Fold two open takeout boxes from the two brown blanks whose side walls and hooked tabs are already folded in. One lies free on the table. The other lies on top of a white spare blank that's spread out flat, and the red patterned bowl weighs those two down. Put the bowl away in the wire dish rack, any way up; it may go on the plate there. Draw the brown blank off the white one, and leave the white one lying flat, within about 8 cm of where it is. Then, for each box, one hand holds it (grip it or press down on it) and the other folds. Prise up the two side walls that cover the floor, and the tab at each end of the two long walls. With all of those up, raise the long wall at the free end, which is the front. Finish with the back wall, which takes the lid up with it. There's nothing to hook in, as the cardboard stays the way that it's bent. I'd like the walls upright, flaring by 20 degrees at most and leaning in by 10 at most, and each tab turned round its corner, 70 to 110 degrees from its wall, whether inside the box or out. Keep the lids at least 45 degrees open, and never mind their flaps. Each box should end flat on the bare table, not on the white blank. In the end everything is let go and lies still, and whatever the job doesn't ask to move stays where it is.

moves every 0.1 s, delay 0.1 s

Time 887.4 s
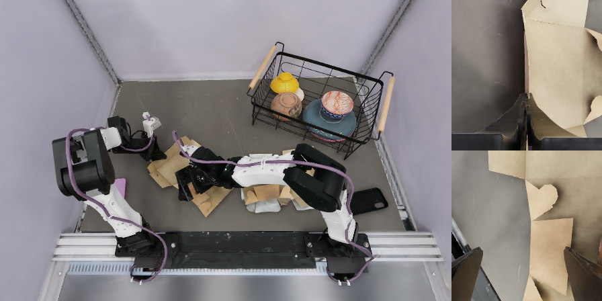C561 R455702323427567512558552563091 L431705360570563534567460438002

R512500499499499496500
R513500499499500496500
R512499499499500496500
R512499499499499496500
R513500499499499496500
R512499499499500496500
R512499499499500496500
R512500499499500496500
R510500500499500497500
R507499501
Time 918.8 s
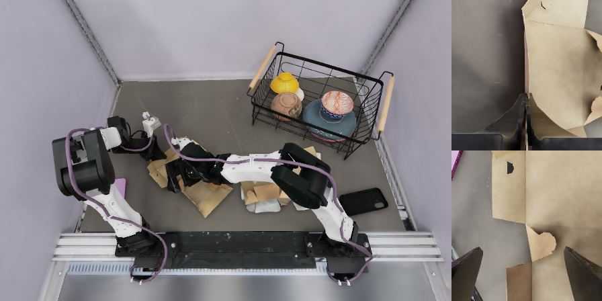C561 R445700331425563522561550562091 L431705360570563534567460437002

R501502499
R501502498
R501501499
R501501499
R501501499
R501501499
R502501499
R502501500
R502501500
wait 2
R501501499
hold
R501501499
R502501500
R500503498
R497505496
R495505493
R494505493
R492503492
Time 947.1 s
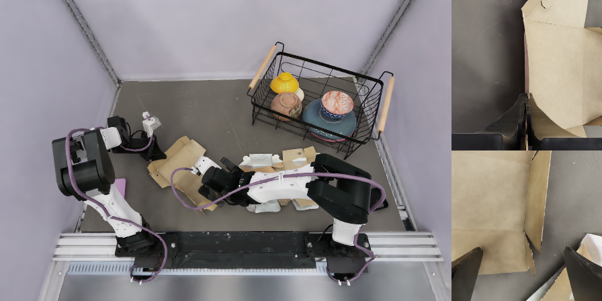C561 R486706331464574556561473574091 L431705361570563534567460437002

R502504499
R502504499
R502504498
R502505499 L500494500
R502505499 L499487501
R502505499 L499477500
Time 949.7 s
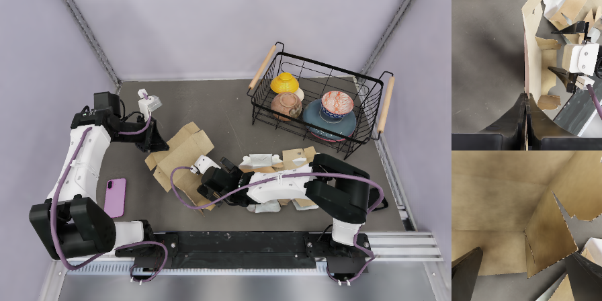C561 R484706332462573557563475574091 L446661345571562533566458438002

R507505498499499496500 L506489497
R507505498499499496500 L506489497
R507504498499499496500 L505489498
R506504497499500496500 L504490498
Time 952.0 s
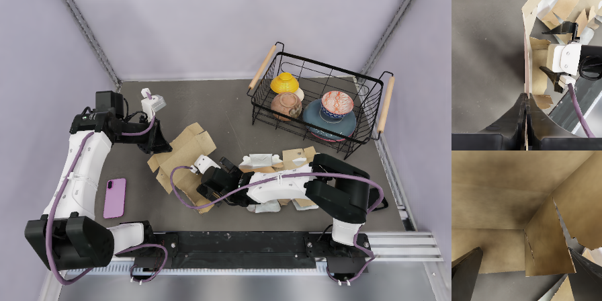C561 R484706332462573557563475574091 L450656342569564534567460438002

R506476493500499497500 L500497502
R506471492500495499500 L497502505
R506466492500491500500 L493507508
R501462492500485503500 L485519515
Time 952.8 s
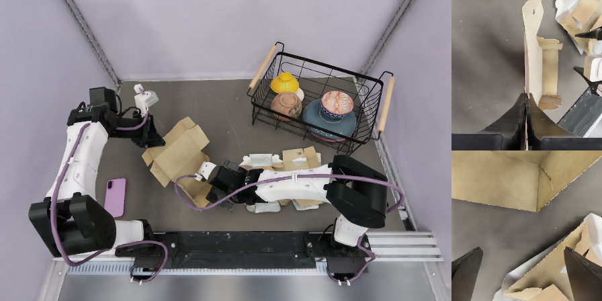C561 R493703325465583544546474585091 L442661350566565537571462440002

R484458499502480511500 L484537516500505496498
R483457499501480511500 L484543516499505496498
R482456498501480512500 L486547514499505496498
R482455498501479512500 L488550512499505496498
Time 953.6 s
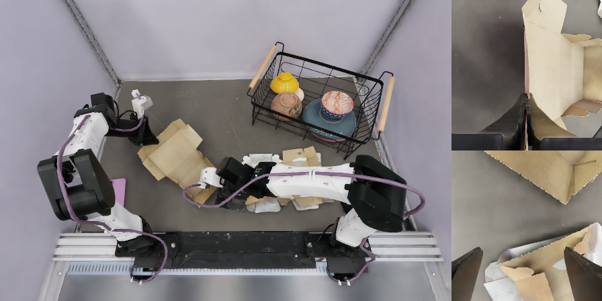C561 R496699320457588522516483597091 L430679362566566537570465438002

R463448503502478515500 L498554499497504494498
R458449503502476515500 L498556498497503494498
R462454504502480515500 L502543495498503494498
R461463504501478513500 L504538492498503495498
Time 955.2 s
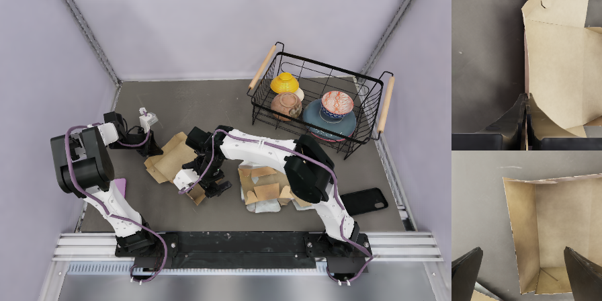C561 R474698322462585463433503574091 L428704364569564535568462437002

R486497501501495511500 L502500496
R483499503502497511500 L501499497
R482501505502498511500 L501500498
R480500506502498512500
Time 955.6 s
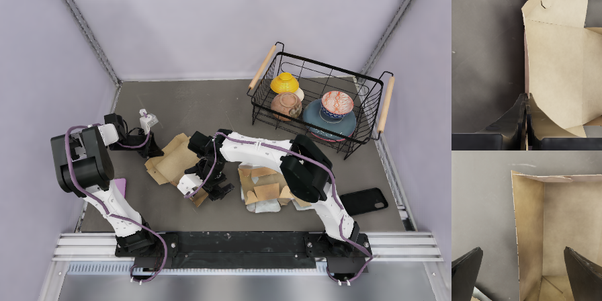C561 R476702320465584459430505571091 L428704364570562534566460437002

R478497507503499512500
R478494508503499513500
R478493508503499512500
R478490508503499512500
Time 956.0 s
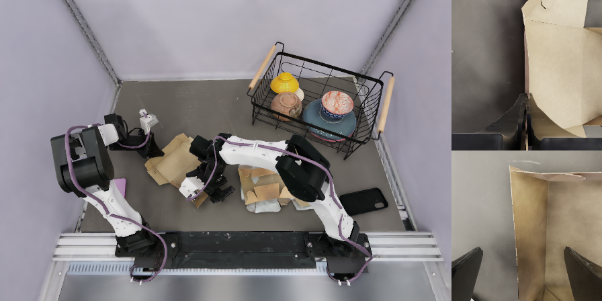C561 R476707320465584459429505571091 L428704363570562534566460437002

R479491507502499512500
R479491507502499512500
R480491507502499512500
R480491507503499511500
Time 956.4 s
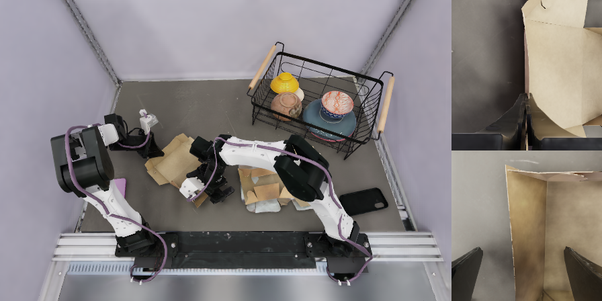C561 R476708320464584459429505571091 L428704363570562534566460437002

R480491507503499511500
R480491507503499510500
R480490507503499510500
R480490507503499510500
R480490507503499510500
R480490508503499510500
R480490507503499510500
R480486507503499510500
R480481507503499510500
R481481507503499510500
R481482508503499510500
R480482507503499510500
R480482507503499510500
R480482507503499510500
R481482508503499510500
R481482508503499510500
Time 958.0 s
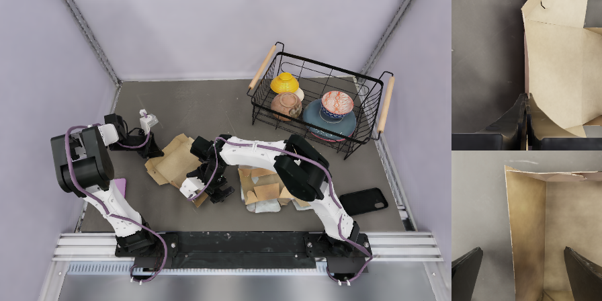C561 R476708320464583459429504571091 L428705363570563534567460437002

R482483507503500509500
R485485505503500508500
R491489503502500505500
R497491501501500503500
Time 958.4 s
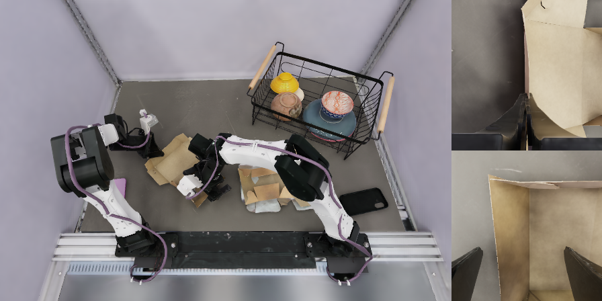C561 R472706322459582460429498570091 L428705363570563534567460437002

R499492501
R500493500
R500493500
R500493500
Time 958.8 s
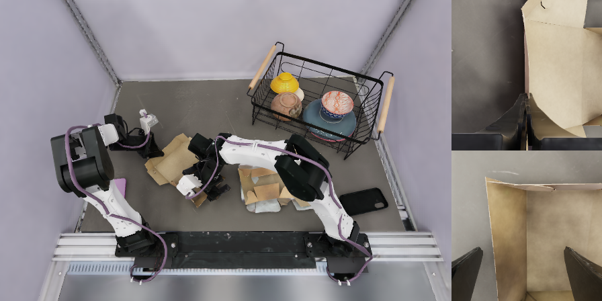C561 R471706322458581460429497570091 L428704363570563534567460437002

R500495500
R501498500
R502501500
R502503500
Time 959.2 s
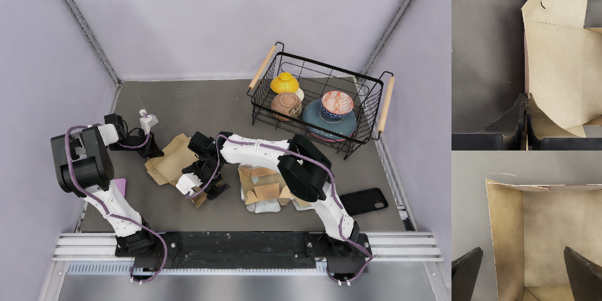C561 R471704322456581461429495570091 L428704363570563534567460437002

R502503499
R502503499
R501503499
R502502499
R502502499
R502502499
R501505499
R501508499500498499500
R501510499
R501511500500497499500
R501511499499497499500
R501511499
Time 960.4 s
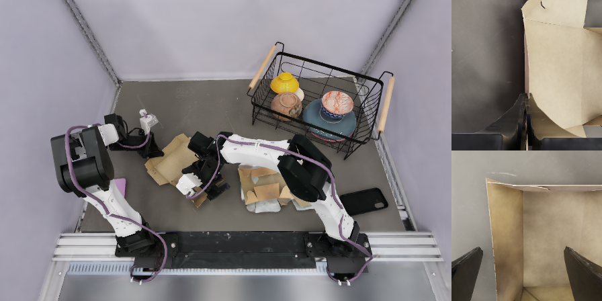C561 R471704323456581461428494569091 L428704363570563534567460437002

R501511498499499498460
R501511498498499498460
R501511498498499498460
R502511499498500498460
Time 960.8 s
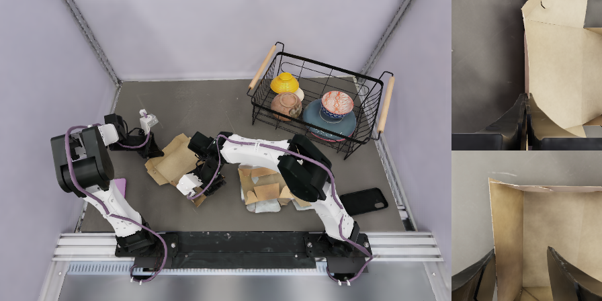C561 R471704322456581460427494568051 L428704363570563534567460437002

R501509499499500498460
R499506500500500499471
R499502501501500500492
R499500502
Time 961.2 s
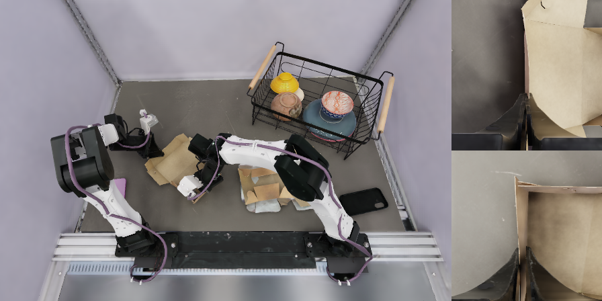C561 R471706322458581459427496568004 L428704363570563534566459437002

hold
hold
hold
R501501501500500499540
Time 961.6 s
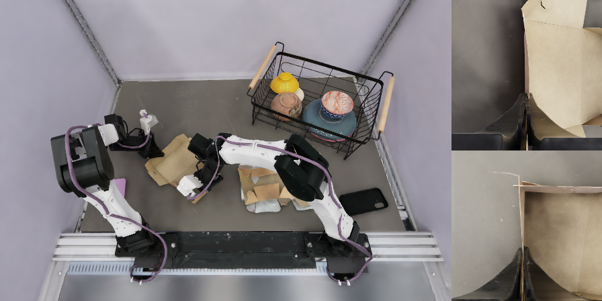C561 R471706322457581459427496568002 L429704363570563534566459437002

R501501501500500499540
R501500501500500499538
R501499500500500500510
R500499500500500500506
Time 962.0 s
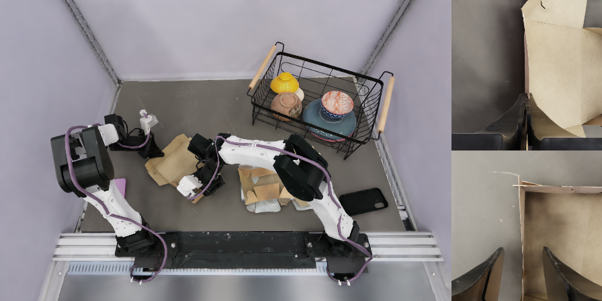C561 R471707322458581459427496568046 L429704363570563534566459437002

hold
hold
hold
R499498497499506498515
R498497495497513497515
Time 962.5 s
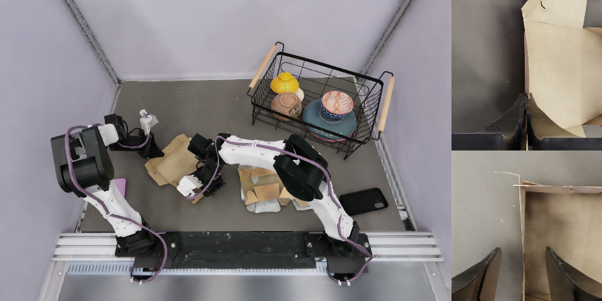C561 R471707322458581459427496568051 L428704363570563534566459437002

R497497493495518496523
R496496492495520496513
R496496490495519496519
R495493490496518496511
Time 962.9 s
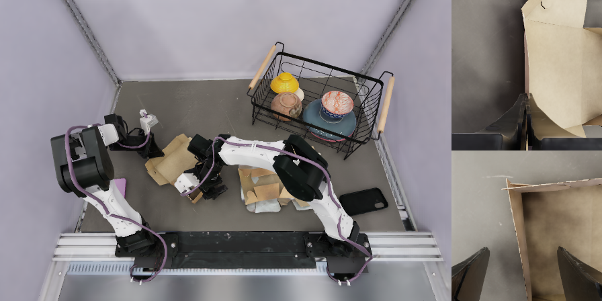C561 R471708321456581461437504577077 L428704363570563534566459437002

R495490492498516498512
R496490494499514499506
R498493495500510500500
R498495497501507501500
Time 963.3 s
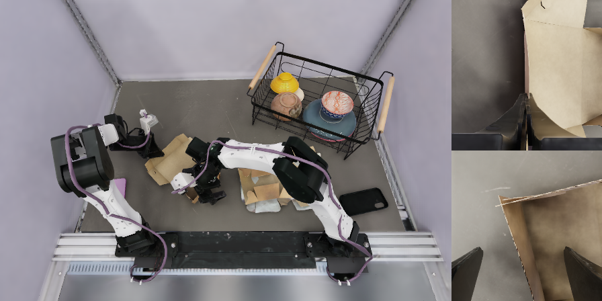C561 R469708319455581463448509585091 L428704363570563534566459437002

R499498497501504501500
R500500497501503501500
R500502497
R501504497
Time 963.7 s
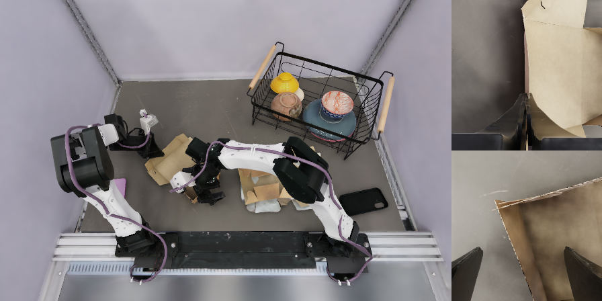C561 R469708319454581464451510586091 L428704363570563534566459437002

R501505497
R501507497
R501507497
R501506497
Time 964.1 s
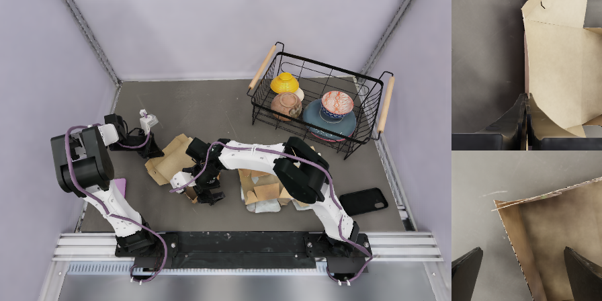C561 R469708319453581465451510587091 L428704363570563534566459437002

R501506497
R501506497
R501506497
R501507497
R501506497
R501506497
R501506497 L499491500
R501506497 L499483501
R501506497 L501472499
R501506497 L502462498
R502506497 L506456494
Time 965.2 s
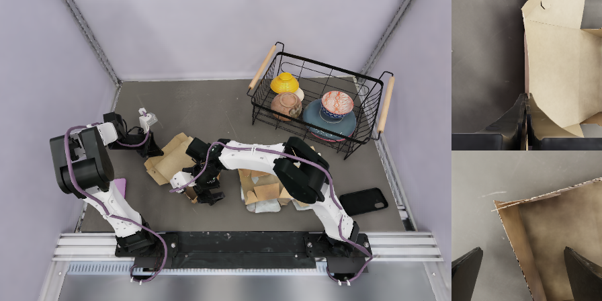C561 R469708319453581465451509587091 L428701363570563534566459437002

R502506497 L508454492
R503506496 L512455489
R504505496 L515456487
R505505496 L519458485
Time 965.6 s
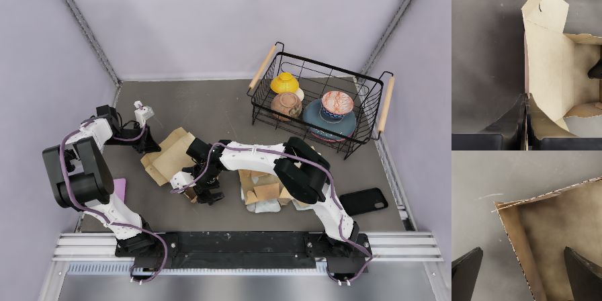C561 R468708320451580466451507587091 L430689360570563535567459438002

R505505496 L521460483
R505505496 L523464482
R505505495 L523467481
R506505495500500497500 L524472480
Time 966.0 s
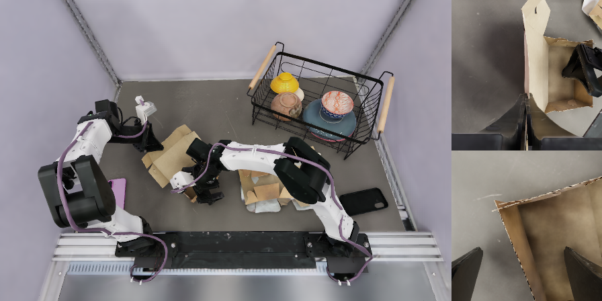C561 R467708320450580467451506587091 L436678355570563534567460437002

R507505494499500496500 L522477480
R508504493498500496500 L516485486
R508504493498500496500 L514488488
R509504493497500496500 L512491490
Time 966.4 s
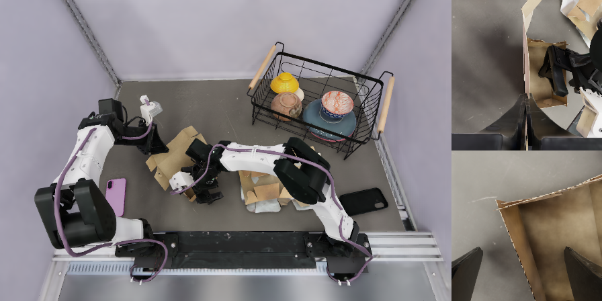C561 R466708321449580468451503587091 L443671349570563533566460437002

R509505494497500496500 L512492490
R509504493497500496500 L511493492
R509504494497500496500 L509494495
R509505494497501495500 L507496496
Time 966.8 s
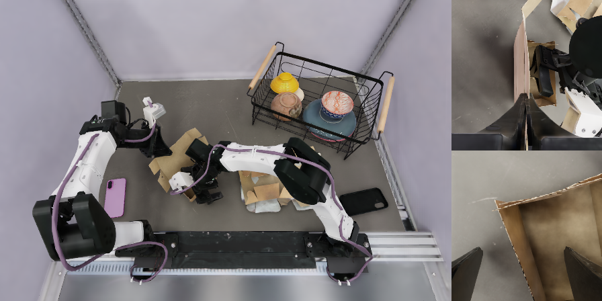C561 R466708321449580469451503587091 L447669345571563533566459437002

R509505494497501495500 L506497498
R509505494497501495500 L506497498
R510505494497501495500 L506497497
R509505494497500495500 L506497497
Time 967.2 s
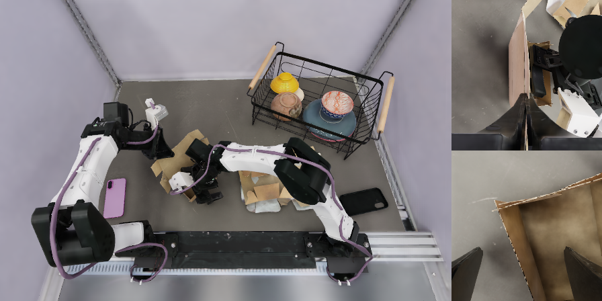C561 R466708321449580469451503587091 L449668343571563533566459437002

R509505494497500495500 L504497499
R510505494497501495500 L503497501
R510505494497501495500 L501498502
R510505494497501495500 L501498502
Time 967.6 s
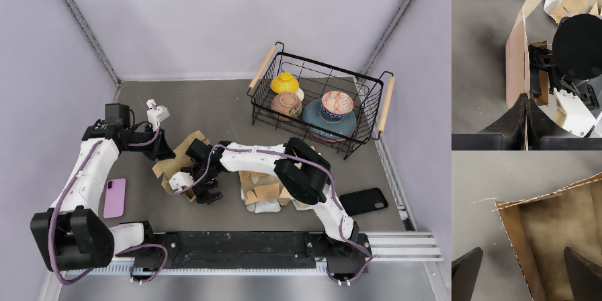C561 R466708321449580469451503587091 L450668342570563533566459437002

R510506494497501495500 L501498503
R510506494497501495500 L501498503
R510506494497501495500 L501498503
R509506494497501495500 L500498503
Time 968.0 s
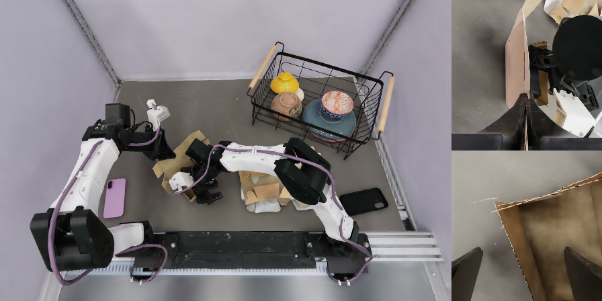C561 R466708320449580469451503587091 L450668342570563533567459438002

R509506495497501495500 L500498503
R509506495497501495500 L500498503
R509506495497501495500 L500498502
R509506495497501495500 L500498502
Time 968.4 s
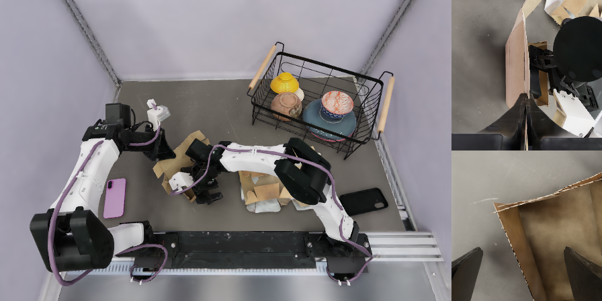C561 R466708320449580469451503587091 L450668342569564534567459438002

R509506495497501495500 L500498502
R509506495497501495500 L500498502
R509506495497501495500 L500498502
R509506495497501495500 L500498502
R509506495497501495500 L500498502
R509506495497500495500 L500499502
R509506495497500495500 L500499502
R509506495497501495500 L500498502
R509506495497501495500 L500499502
R509506495497500495500 L501499502
R509506495497501495500 L501499502
R509506495497500495500 L501499502
R509506495497500495500 L500499502
R509506494497500496500
R509506494497500496500
R505497497496500496500 L500499501
R501488499496500496500 L499499500
R503474497496500496500
R503461496497500497500 L500501497
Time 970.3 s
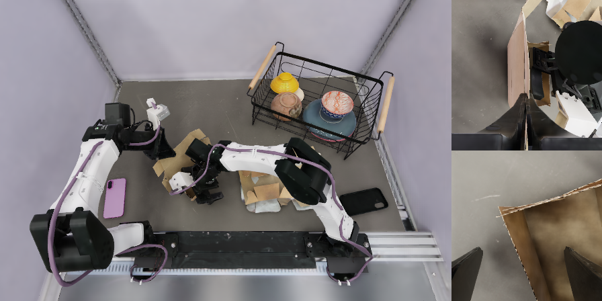C561 R468707320451581468452505587091 L450667344570562536567462436002

R500463497 L500505491494501501498
R499452498 L499509488492500501498
R497441499501500504500 L498509488491500501498
R495440502502500506500 L498509488491500501498
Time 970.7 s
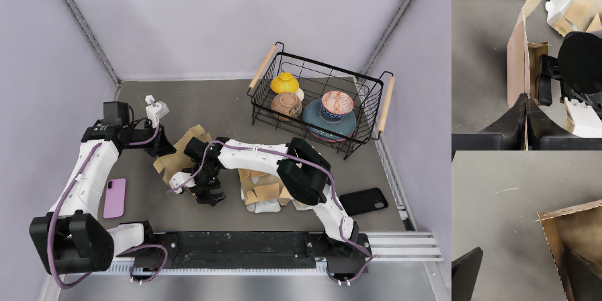C561 R471703317458583464452513587091 L450665345571560538566464434002

R503439503503500508500 L499509489492500501498
R514446501503500507500 L499507491493500501498
R526455501502502506500 L499499494496500502498
R535463503502505506500 L498492497
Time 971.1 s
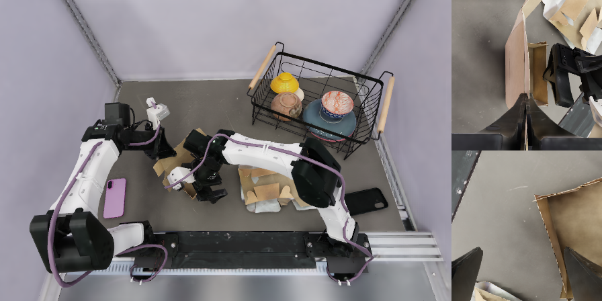C561 R473691316456583465452511587091 L451667343571562534566460437002

R537472507501511506500 L492482510499496502498
R534477512501517508500 L485477522500492502498
R519479515502517509500 L485481523499491501498
R515481516503519511500 L480489528498485501498
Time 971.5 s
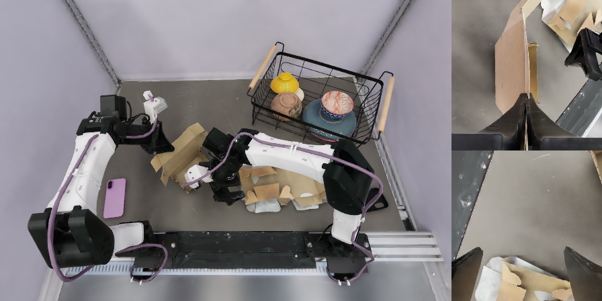C561 R487687314454583468461514591091 L449660346570562536567460438002

R513481518504520511500 L478495530497480501498
R512484517504518510500 L479497529498481501498
R514482520504520511500 L477497538500478501498
R514481522505521512500 L475497544502477501498
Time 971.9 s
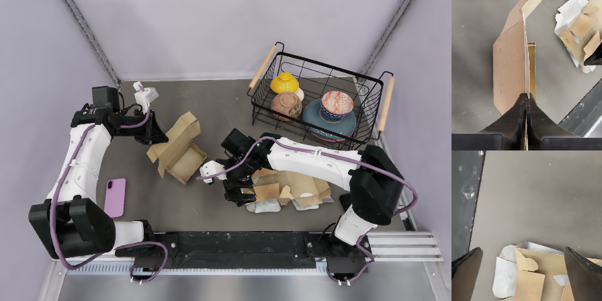C561 R496687314448582476477514596091 L444659353564563543575458449002

R513484519505519510500 L476497541502478502498
R515483520505520510500 L474497545503477502498
R514483521505521510500 L472496548504475502498
R513485520504519510500 L474495544504478502498
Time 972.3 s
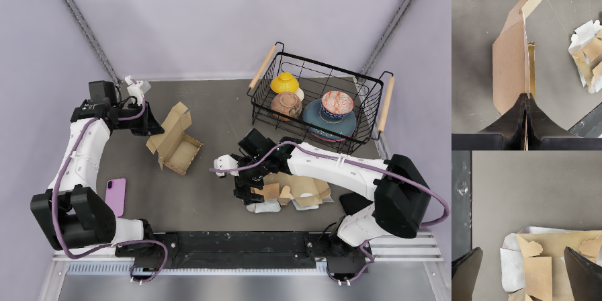C561 R503686316442580487495513599091 L439660362556565552583458464002

R517485521504521509491 L472496547504476502498
R517484521505522510491 L470495549505475502498
R515485519505519509493 L473494544505477502498
R513485519505517508500 L474493541505478500498
